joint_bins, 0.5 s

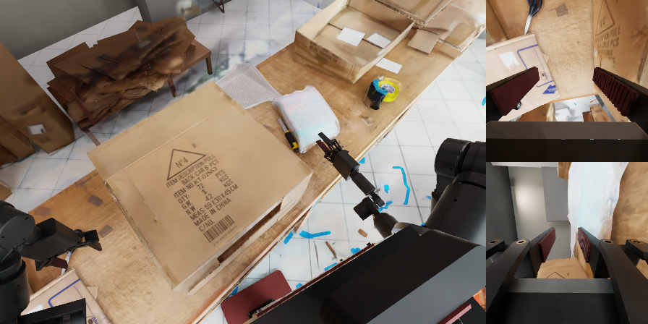R joints -120 115 122 -86 150 38 -54, 491 -503 127, 99 0 -12, -12 1 -99, 41. L joints 51 71 -96 -112 -48 142 -50, 371 478 319, -1 1 -100, 5 -100 -1, 86. Camera 28 137 1110, 45 -23 -86, -46 -89 0

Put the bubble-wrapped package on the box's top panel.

117 129 103 108 141 92 113 255 128 128 128 128 128 128 128 255
